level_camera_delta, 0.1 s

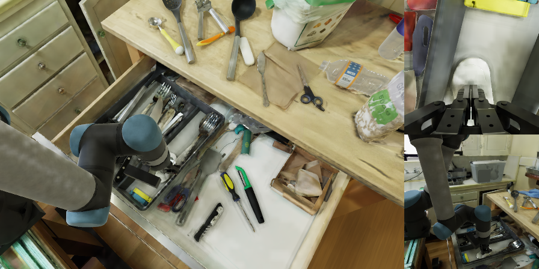R -117 769 271, 3 100 6, -92 0 40, 1. Camera 612, 0 89 45, 100 -1 0

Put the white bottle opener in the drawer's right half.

R500505502501499500499
